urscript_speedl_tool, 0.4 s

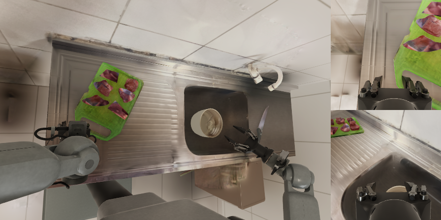R 712 615 0, -39 73 56, 73 -13 68, 71. L 45 758 34, 0 93 36, 100 0 3, 49. Camera 903, 49 86 12, 87 -50 0

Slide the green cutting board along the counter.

speedl(in_tool([-0.026, 0.000, 0.012, 0.06, -0.07, -0.08]), a=5) # right
rq_move(67) # right
speedl(in_tool([0.054, -0.140, 0.020, -0.17, 0.01, 0.47]), a=5) # left
rq_move(118) # left
